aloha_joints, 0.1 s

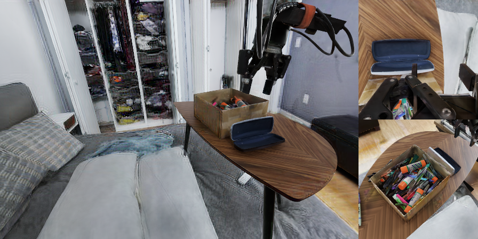R joints 7 -24 5 -132 12 111 9, 423 131 187, -1 15 -99, 1 99 15, 63. Camera 47 463 315, 88 -26 -40, -31 -95 -4
[0.116, -0.420, 0.085, -2.311, 0.206, 1.929, 0.154, 0.72]

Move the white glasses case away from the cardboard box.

[0.074, -0.458, 0.125, -2.376, 0.208, 1.989, 0.385, 0.32]
